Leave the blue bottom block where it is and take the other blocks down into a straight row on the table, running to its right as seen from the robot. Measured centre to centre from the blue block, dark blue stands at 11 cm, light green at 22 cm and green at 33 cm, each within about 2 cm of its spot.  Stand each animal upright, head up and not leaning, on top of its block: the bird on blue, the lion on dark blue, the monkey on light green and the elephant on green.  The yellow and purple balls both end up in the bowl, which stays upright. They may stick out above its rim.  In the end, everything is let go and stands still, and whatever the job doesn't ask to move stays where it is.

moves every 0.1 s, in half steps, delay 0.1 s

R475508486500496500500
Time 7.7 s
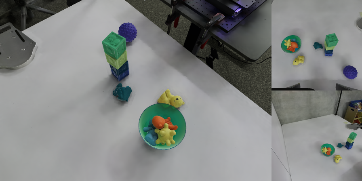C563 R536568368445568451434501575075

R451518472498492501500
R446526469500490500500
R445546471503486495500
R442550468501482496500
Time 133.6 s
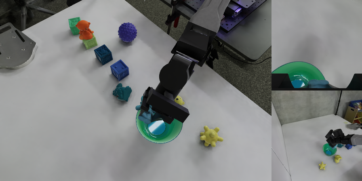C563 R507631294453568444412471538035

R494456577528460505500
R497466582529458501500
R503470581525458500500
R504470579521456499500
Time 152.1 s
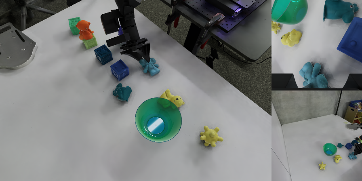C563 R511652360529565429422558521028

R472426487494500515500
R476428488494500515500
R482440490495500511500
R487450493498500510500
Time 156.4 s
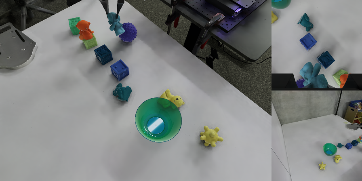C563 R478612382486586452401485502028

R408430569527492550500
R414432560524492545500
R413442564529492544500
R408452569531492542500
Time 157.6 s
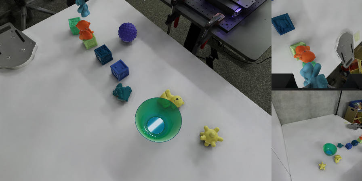C563 R448608401451584477418446478028

R419518555541496528500
R429514549537496525500
R444526546535498518500
R449524543529498517500
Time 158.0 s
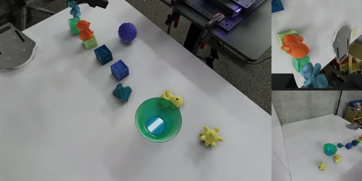C563 R439614404443581486425442468028

R448518539526498519500
R456514539523500516500
R465502535520502513500
R472498532516502512500
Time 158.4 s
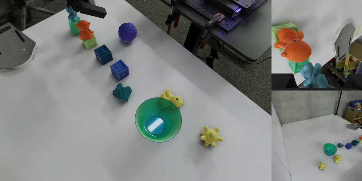C563 R434620406440579492429442460028

R475496529512504511500
R479500528510504509500
R485510527509504506500
R485514527509504506500
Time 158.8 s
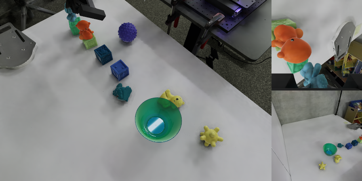C563 R432621407437578494431441459028

R488518526507504504500
R494526527508504500500
R495526528508502500500
R494520527508504500500
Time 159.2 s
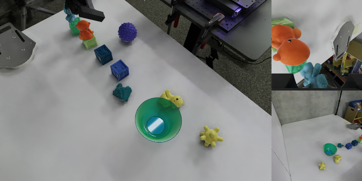C563 R431622407436577493432439459028

R494512527508502502500
R494512527508504502500
R495510528508504502500
R495512528508504500500
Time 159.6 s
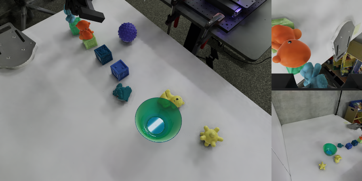C563 R431622407435576494432439459028

R498514524508502500500
R498510518506502499500
R498504508
hold
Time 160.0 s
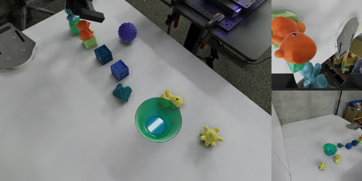C563 R431624410436577497431441458028

R499494496
R499494496
R499494496
R499494496
R499494496
R499494496
R499494498
R498494500
R498494500
R499502496502498499500
R499508494505494497500
R497512495504494499500
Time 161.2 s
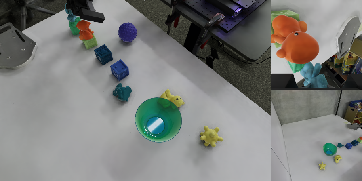C563 R431625411436577498431442457028

R495516497
R495518497
R497518497
R499522498
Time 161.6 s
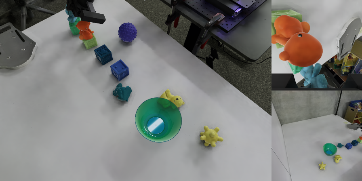C563 R431626411436577498432442455028

R500522498
R500522498
R502520499
R502520499
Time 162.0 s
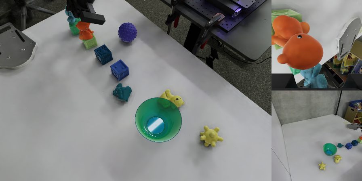C563 R430627411436577498432442455028

R502518499
R502516499
R502516499
R502516499
